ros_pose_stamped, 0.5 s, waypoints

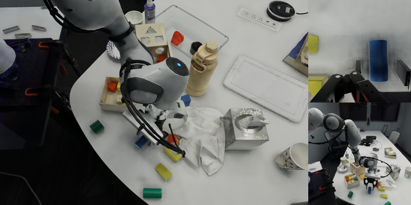R 515 -256 24, -29 -26 -92, -69 72 2, 58. Camera 538 -476 745, 2 45 -89, 100 -5 0
pose: {position: {x: 0.5148, y: -0.2558, z: 0.0238}, orientation: {x: 0.368, y: -0.909, z: 0.065, w: 0.186}}
gripper: {position: 0.0580}

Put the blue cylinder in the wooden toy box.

pose: {position: {x: 0.5149, y: -0.2544, z: 0.0220}, orientation: {x: 0.371, y: -0.910, z: 0.067, w: 0.172}}
gripper: {position: 0.0000}
